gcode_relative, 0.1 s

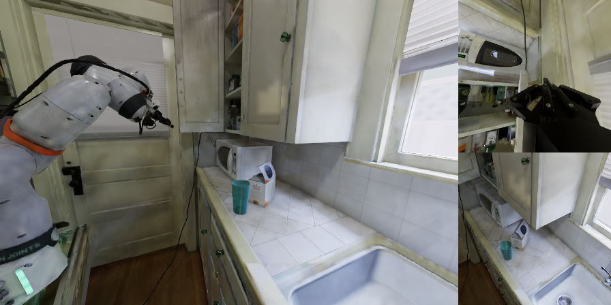R 589 541 394, 81 16 -57, -19 98 0, 0. Camera 216 -617 415, 62 76 -19, 78 -63 1

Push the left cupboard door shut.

G91 G1 X10.0 Y-1.5 Z-0.3
